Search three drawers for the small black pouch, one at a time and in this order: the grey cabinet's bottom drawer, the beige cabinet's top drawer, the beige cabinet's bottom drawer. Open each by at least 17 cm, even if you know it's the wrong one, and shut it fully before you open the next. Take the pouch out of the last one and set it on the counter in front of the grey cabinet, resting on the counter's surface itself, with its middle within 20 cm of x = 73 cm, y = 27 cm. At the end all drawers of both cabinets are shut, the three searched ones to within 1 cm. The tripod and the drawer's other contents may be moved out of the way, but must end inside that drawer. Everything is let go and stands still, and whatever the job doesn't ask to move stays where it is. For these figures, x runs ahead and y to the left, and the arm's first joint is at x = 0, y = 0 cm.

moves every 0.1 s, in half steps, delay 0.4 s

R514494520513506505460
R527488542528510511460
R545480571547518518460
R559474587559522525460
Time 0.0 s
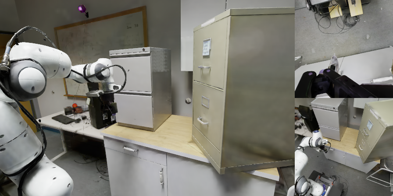C513 R444588462501599484430512571087e404514360

R567470592565524525463
R568468595569524527473
R568466595569524527483
R566466596570524525493
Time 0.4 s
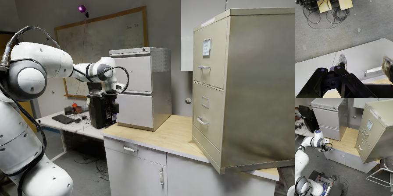C513 R447586469496600498434499575059e404514359

R568468597570526525500
R569468599568526524500
R568470601568526524500
R569470604568524524500
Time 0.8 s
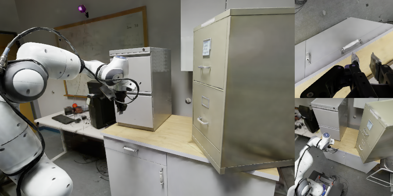C513 R457581484484593534447463577027e407514359

R571470605569526522500
R574470603567526521500
R577468605567526521500
R580462610567526521500
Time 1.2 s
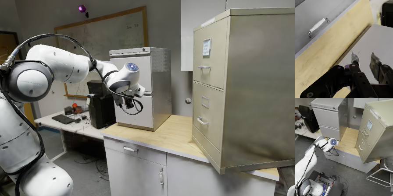C513 R467576499480572567465431564027e410514361

R584460616567528520500
R583460618567528520500
R570466625556522515500
R559470632543516510500
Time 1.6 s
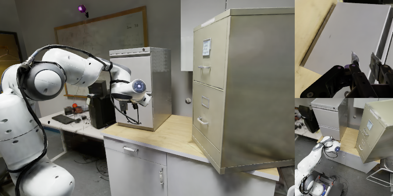C513 R476572513482541589484409538027e416514368

R542474625526508504500
R525476619517504500500
R516478586511502498500
R513480554508502497500
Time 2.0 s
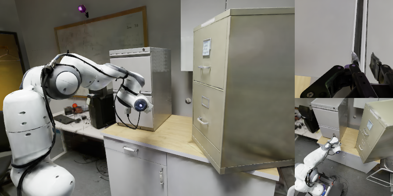C513 R485568528492510599499400510027e423517380

R514484529505502498500
R515484517
R513484511
R511486511
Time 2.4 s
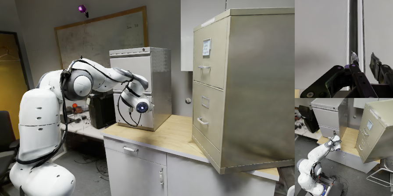C513 R487567542494502600502400502027e427522390

R510490508
R509496505
R505500504
R504502501
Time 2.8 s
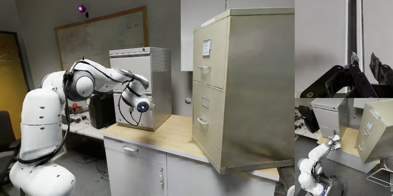C513 R488566544494501600501400501027e428523392

hold
hold
hold
hold
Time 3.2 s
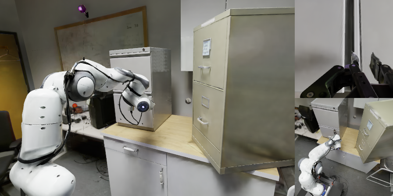C513 R489565545495500600501400500027e428523393

R491500518
R483500538
R480502552
R482504557
R487506555
R496506550
R499504547
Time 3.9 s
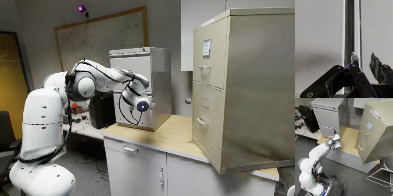C513 R488565547495500600501400500027e429524394

R500502545
R500500534
R498500523
R497498514
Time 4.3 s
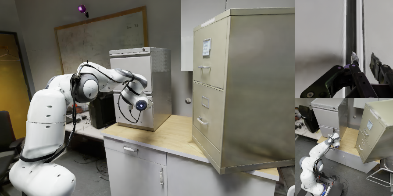C513 R486566554495500600500400500027e430526399

R497498507
R495498507
R496498505
R496500505
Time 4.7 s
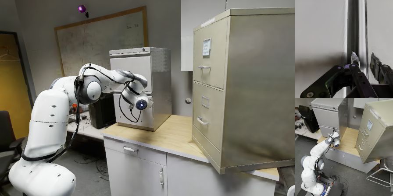C513 R487566558495500600500400500027e431528402

R496500505
R496500505
R496500505
R496500505
R496500505
R496500505
R496500505
R495500502
R495502502
R495502502499500502473
R496502500499500502473
R498502499499500502476
R500500500500500500486
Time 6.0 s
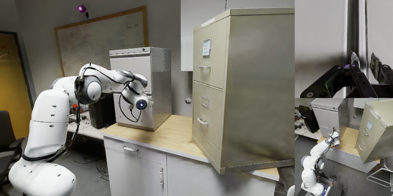C513 R487566558495500600499400500027e431528402

R500500500500500500486
R500500500500500500486
hold
hold
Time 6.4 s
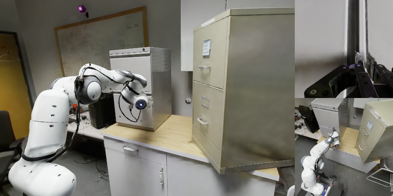C513 R486566558495500600500400500014e430528402

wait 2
R487500473
R473500447
R453500405
R432500365
R415500332
R402500308
R398500298
R394500292
R400500303
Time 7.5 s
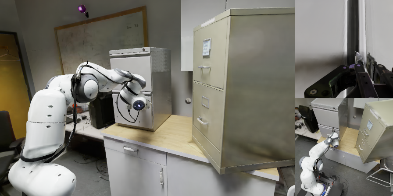C513 R484566553497500600501400500014e428525397

R407500314503496497490
R429500357503496497490
R449500394506496496490
R468498432506496496490
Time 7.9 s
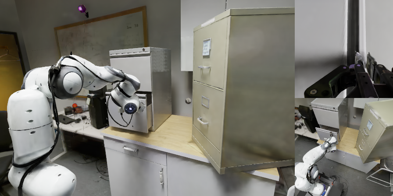C513 R474566534497502600501400502014e420517381

R482498459506496496490
R488498470506496496490
R489498472506496496490
R489498472506496496490
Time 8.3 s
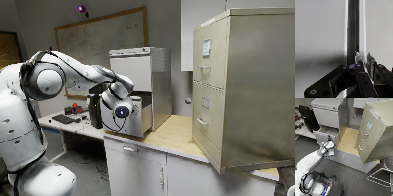C513 R466566519497503600501400503014e414514366

R489498472506496496490
R489498472506496496490
R489498472506496496490
R489498474
R491498479
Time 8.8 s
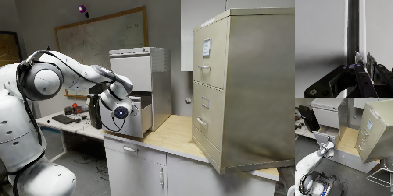C513 R465566518497503600501400503014e413514365

R494498483
R496498488
R498498493
hold
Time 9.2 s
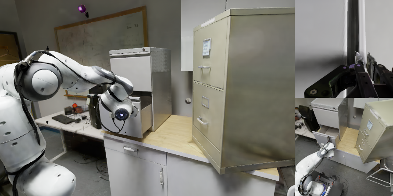C513 R464566516495501600501400501014e412514364

hold
R505498504
R505498504
R505498504
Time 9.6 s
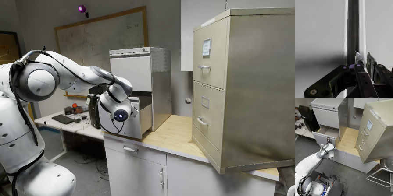C513 R463566514495500600500400500014e412514362

R505498504
R505498504
R505498504
R505498504
R526498544
R545498584
R573498639
R600498691
R617498725
R625498743
R616500722
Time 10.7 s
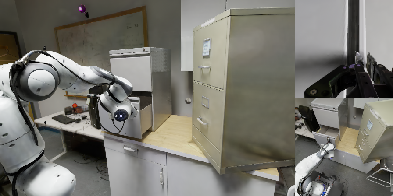C513 R464566515495501600499400500014e413514364

R602500698
R578500652499504504490
R560500617498506506490
R543500587498506506490
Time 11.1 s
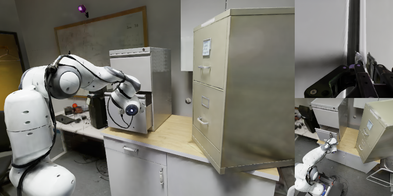C513 R475566536493500600498400500014e422518382

R535500569498506506490
R529500558498506506490
R527500553498506506490
R524500550498506506490
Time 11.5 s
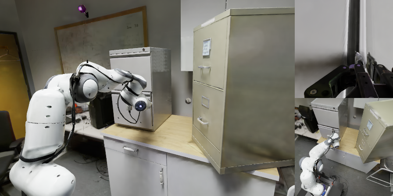C513 R484566554493500600497400499014e429526398

R523500547498506506490
R522500543498506506490
R519500539498506506490
R513502527498506506490
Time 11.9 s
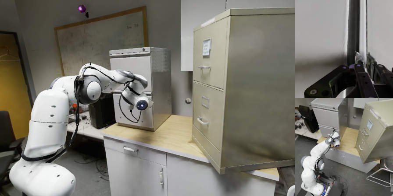C513 R486566557493499600497400499014e431528401

R506502513498506506490
R503502510498506506514
R502502505498506506513
R496502494498506506513
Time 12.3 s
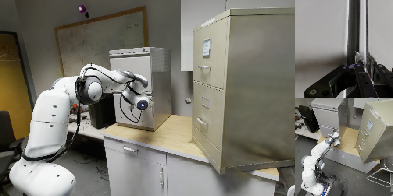C513 R486566558493499600497400499014e432529402

R486506486495504507506
R475514465495504507500
R470514444495504507500
R475508415497504507500
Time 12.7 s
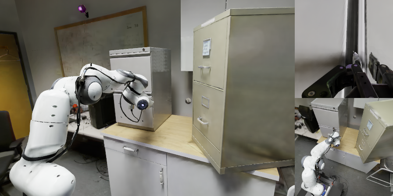C513 R487565557493499600497400499025e431528401

R479504393496504509500
R512484387494510515500
R544466386492516521500
R573446389489520528500
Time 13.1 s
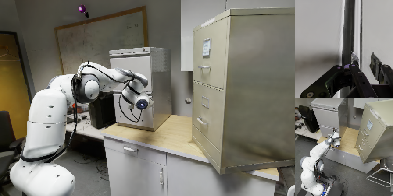C513 R487564552495500600497400499028e430526397

R591440392488524532500
R600436395484524535500
R605438401484526535500
R608440404484526537500
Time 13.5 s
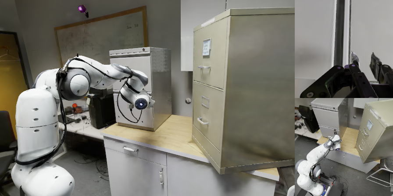C513 R493558536501500600500400500028e426520386

R612438410486528535500
R617434414488528536500
R623430419488528536500
R626428422489530534500
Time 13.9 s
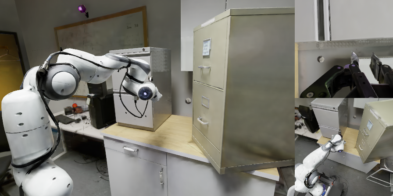C513 R510544518512506599511401504028e422516375

R630426424491530535500
R632426424492532533500
R635426423493532534500
R632436420489538528525
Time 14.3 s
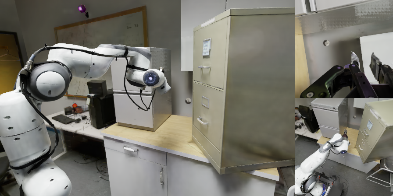C513 R527532500523514596525403509028e421515369

R629446417487542523525
R620462418483548517521
R613472417481552510512
R597482437485548505500
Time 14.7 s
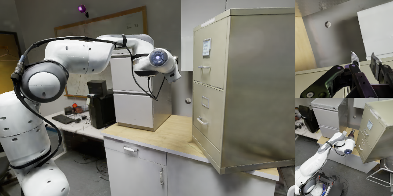C513 R546519482536523590537408509029e422515367

R581486456490540503500
R556492489497526503500
R539496511501516503500
R528498528506510502500
